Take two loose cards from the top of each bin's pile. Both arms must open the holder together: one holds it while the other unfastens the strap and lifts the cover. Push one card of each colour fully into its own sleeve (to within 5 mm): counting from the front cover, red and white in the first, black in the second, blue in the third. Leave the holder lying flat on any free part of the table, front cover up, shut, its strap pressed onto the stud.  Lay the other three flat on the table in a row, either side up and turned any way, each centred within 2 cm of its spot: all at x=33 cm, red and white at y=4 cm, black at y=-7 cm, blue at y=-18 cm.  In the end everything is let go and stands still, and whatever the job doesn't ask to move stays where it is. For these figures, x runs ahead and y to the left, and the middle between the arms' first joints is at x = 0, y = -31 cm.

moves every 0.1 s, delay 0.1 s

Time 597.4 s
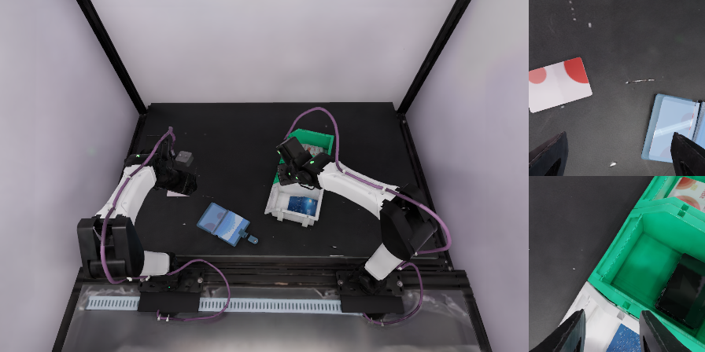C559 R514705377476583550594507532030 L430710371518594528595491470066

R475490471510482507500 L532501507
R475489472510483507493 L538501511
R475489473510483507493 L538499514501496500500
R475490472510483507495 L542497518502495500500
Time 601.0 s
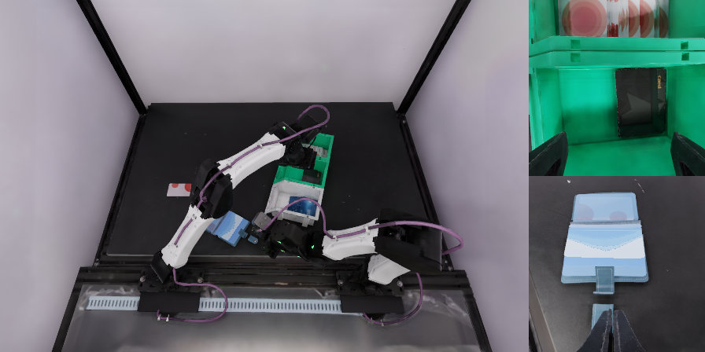C559 R489722334430559540550501586000 L528712393524593527594484470066

L507502499500498503500
L507502499500498503500
L507503499500498503500
L505503497500498503500
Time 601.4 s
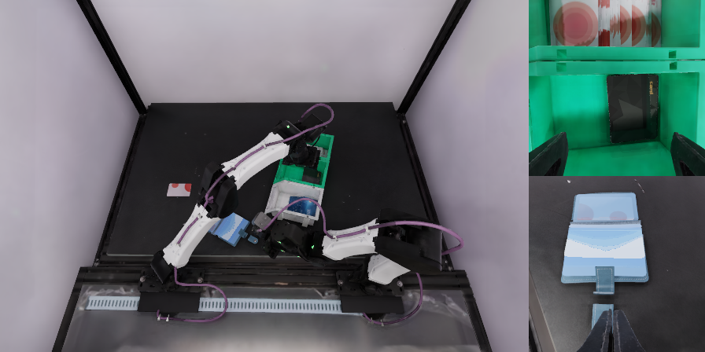C559 R489722334430559540550501586000 L531711394524593527594484470066

L501504496500498504500
L499503496500498504500
L499502497500499503500
L499502498
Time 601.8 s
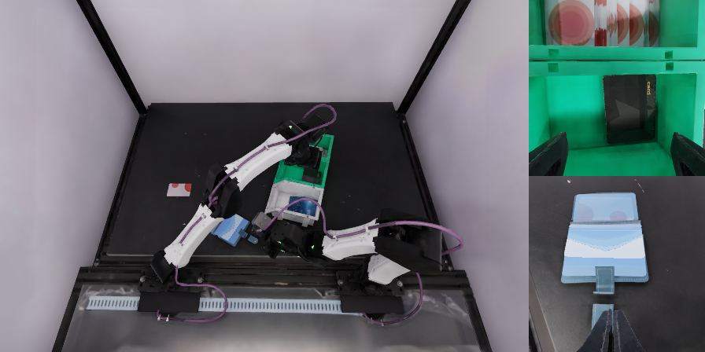C559 R489722334430559540550501586000 L532712393523594526594485471066

L499502498
L500502498
L500502499
hold
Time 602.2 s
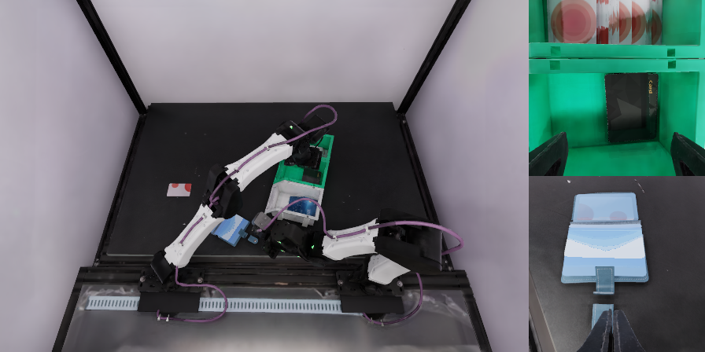C559 R489722334430559540550501586000 L532712393521594526595487471066

hold
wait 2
L508512505503501499500
L514521508505502498500
L515524508505503498500
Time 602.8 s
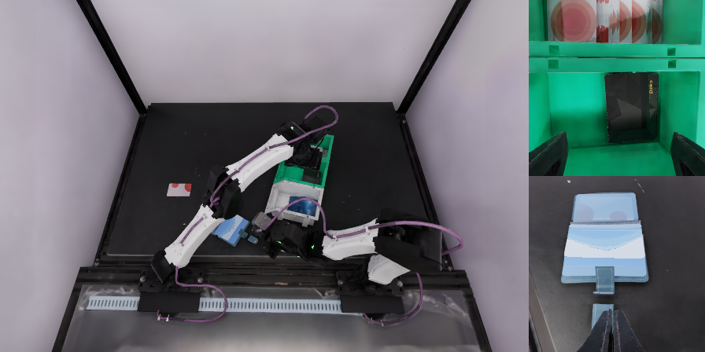C559 R489722334430559540550501586000 L532714393521594528595487471066

L517526508505504498500
L518521509505504497500
L517520509505504498500
L513521507505505499500
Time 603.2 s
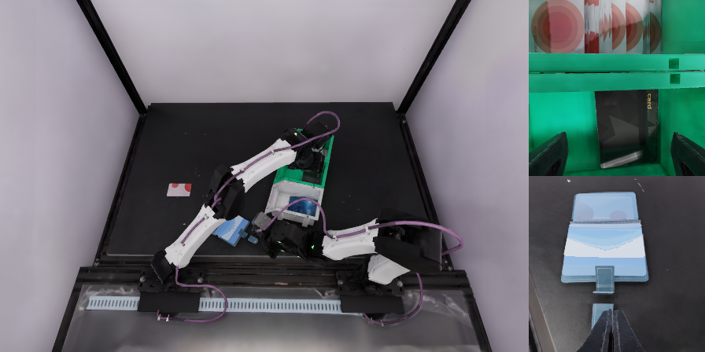C559 R489722334430559540550501586000 L536720395523593530595486470066

L510516505504505500500
L507512503503504499500
L506509503503504499500
L505511502502503499500
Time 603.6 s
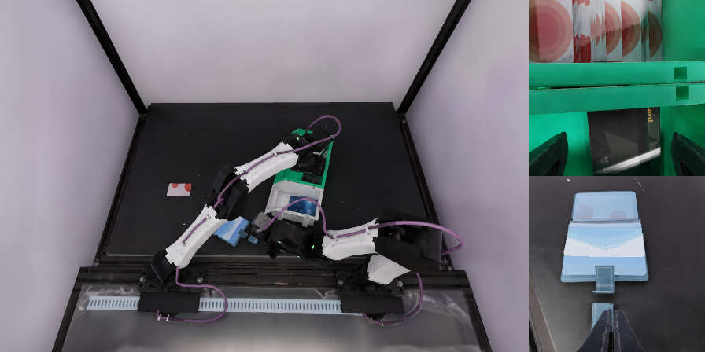C559 R489722334430559540550501586000 L538725396523592531594487469066

L504511502502503500500
L504509502502503499500
L503511501502503499500
L502511500502503500500
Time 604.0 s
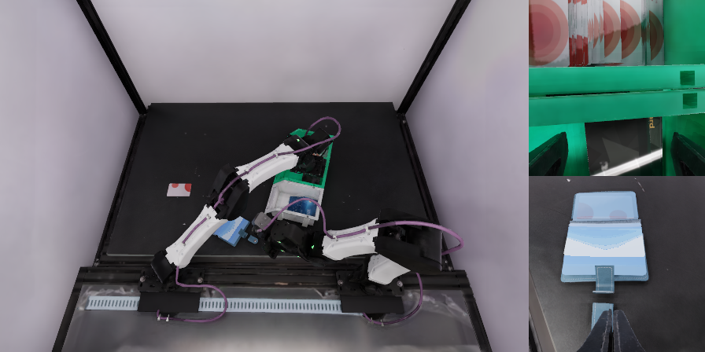C559 R489722334430559540550501586000 L538728396523592531594487469066

L503504501502503500500
L505496503503503498500
L505495503503503498500
L505495503503503498500
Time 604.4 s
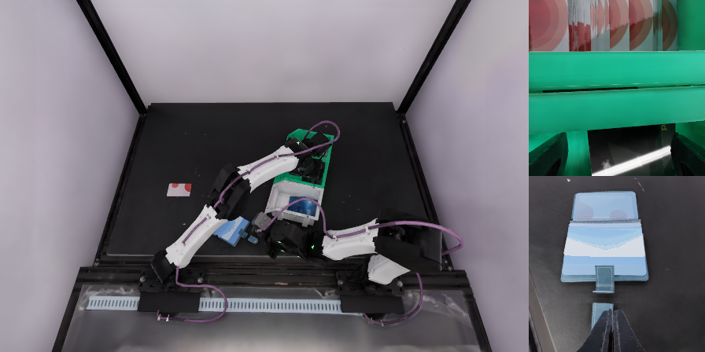C559 R489722334430559540550501586000 L537730396522592531594487469066

L504495502502503499500
L503496501502503499500
L502497500
L502497500
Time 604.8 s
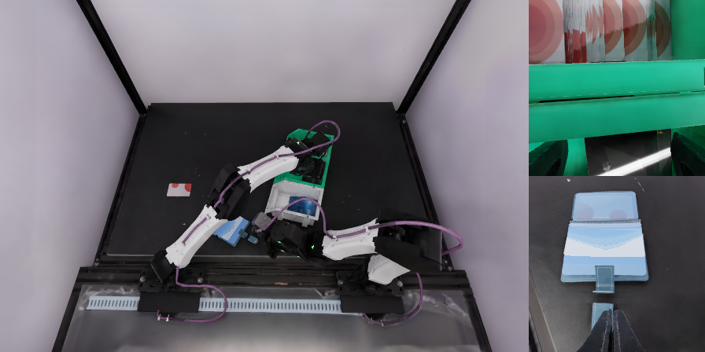C559 R489722334430559540550501586000 L538730396524592532593487467066

L501496499
L501495499
L501495499
L500495499
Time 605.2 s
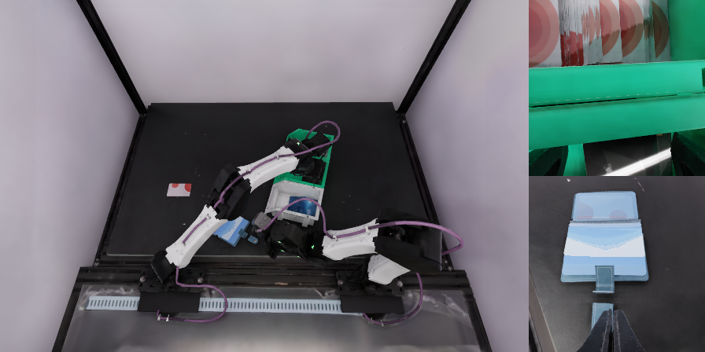C559 R489722334430559540550501586000 L538730396524592532593488466066

L500496499
L500495500
L501494500
L501493501
L501493501
L501493501
L501494501
